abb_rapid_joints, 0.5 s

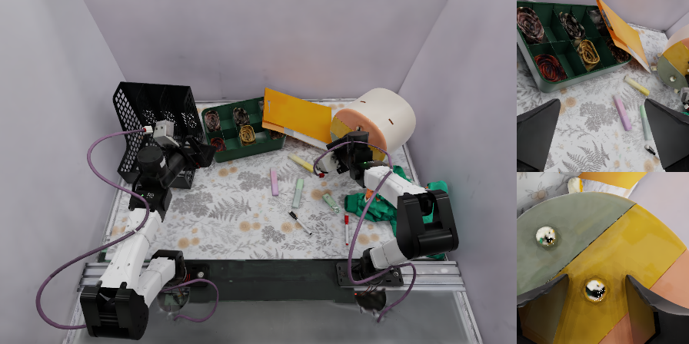R joints 9 85 45 1 4 -110, 423 -282 135, 78 5 -62, 54 45 71, 60. L joints -4 51 39 0 20 -27, 320 211 258, 90 -39 -18, -26 -83 49, 90. Camera -185 24 955, 52 2 -86, 0 -100 -2
T_ROB_R: MoveAbsJ [9.4,85.1,45.5,0.6,4.4,-110.0], vmax, fine, tool0;
T_ROB_R: g_MoveTo 60.2;
T_ROB_L: MoveAbsJ [-4.1,51.5,39.4,0.5,19.8,-26.6], vmax, fine, tool0;
T_ROB_L: g_MoveTo 90.0;

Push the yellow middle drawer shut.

T_ROB_R: MoveAbsJ [19.0,80.6,42.7,-5.8,15.2,-102.3], vmax, fine, tool0;
T_ROB_R: g_MoveTo 59.9;
